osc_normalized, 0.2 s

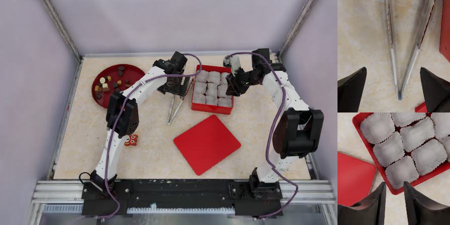R 396 -221 161, 36 58 -73, 81 -59 -7, 26. L 435 27 84, 36 -12 -93, -31 -95 0, 79. Camera -158 16 959, 49 3 -87, 1 -100 -3

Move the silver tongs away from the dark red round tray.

[-0.014, 0.078, 0.035, 0.027, 0.000, 0.149, 0.43, -0.047, -0.080, -0.106, 0.002, 0.036, -0.040, -0.79]
